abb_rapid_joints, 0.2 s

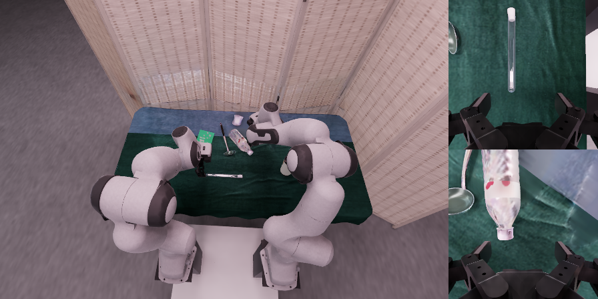R joints -22 22 32 -123 -14 145 -62, 580 -140 120, 7 7 -99, 58 -81 -2, 85. L joints -14 -13 3 -158 -25 145 54, 378 141 152, 0 -26 -97, -100 0 0, 85. Camera -191 6 1254, 53 3 -85, 5 -100 0
T_ROB_R: MoveAbsJ [-22.5,21.8,32.1,-123.0,-13.6,145.5,-62.0], vmax, fine, tool0;
T_ROB_R: g_MoveTo 84.7;
T_ROB_L: MoveAbsJ [-14.0,-13.3,2.8,-158.0,-24.7,144.9,54.1], vmax, fine, tool0;
T_ROB_L: g_MoveTo 84.9;

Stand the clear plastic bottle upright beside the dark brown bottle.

T_ROB_R: MoveAbsJ [-26.0,23.4,36.1,-130.5,-10.0,167.4,-66.3], vmax, fine, tool0;
T_ROB_R: g_MoveTo 85.0;
